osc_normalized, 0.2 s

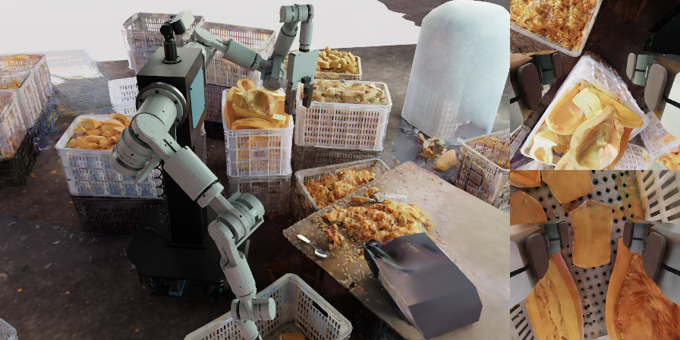R 431 -540 87, 29 10 -95, 43 -90 3, 90. L 456 417 723, -4 2 -100, -71 -71 2, 102. Camera 456 -1499 1675, -9 82 -56, 99 10 0

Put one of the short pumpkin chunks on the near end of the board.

[0.021, 0.008, -0.068, 0.000, 0.000, 0.000, -0.77, 0.000, 0.000, 0.000, 0.000, 0.000, 0.000, -1.00]
